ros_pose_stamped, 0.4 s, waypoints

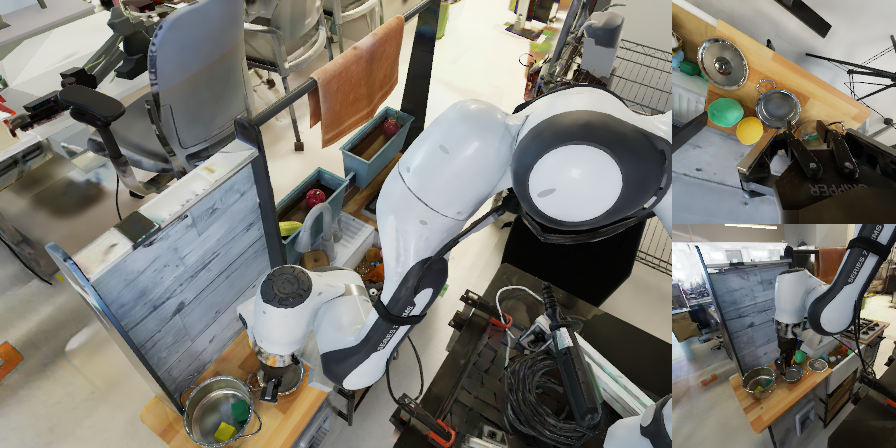R 581 241 91, 13 8 -99, -52 86 0, 45. Camera 272 441 933, 41 -53 -74, -79 -61 0
pose: {position: {x: 0.5808, y: 0.2406, z: 0.0906}, orientation: {x: -0.267, y: 0.961, z: 0.023, w: 0.076}}
gripper: {position: 0.0451}

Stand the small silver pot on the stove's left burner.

pose: {position: {x: 0.5794, y: 0.2395, z: 0.0497}, orientation: {x: -0.267, y: 0.960, z: 0.022, w: 0.076}}
gripper: {position: 0.0450}
